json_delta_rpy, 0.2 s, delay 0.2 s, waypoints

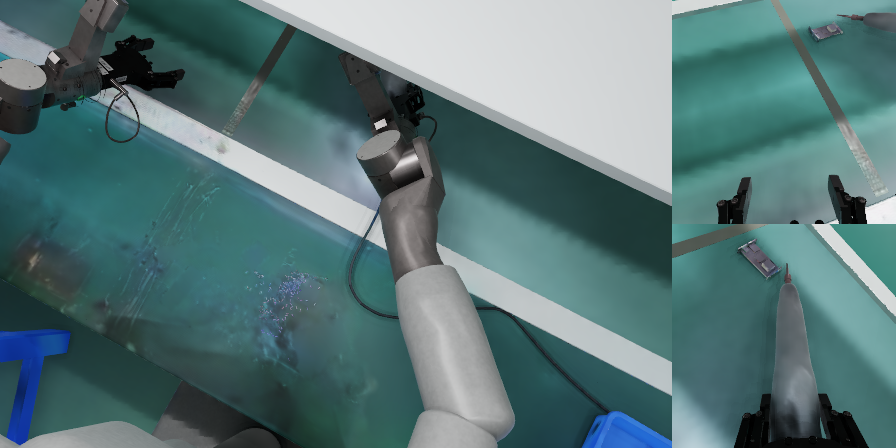R 691 40 65, 69 26 -68, 63 -67 39, 44. L 553 406 99, 73 -24 -64, -31 -95 0, 70. Camera 238 -84 1019, 21 11 -97, 47 -88 0

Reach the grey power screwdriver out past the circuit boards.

{"right": {"position": {"x": 11.1, "y": -10.0, "z": 0.5}, "rotation": {"roll": -3.1, "pitch": -1.8, "yaw": 1.6}, "grip": 0.00}, "left": {"position": {"x": -0.1, "y": 0.0, "z": 0.0}, "rotation": {"roll": -0.1, "pitch": -0.2, "yaw": 0.8}}}
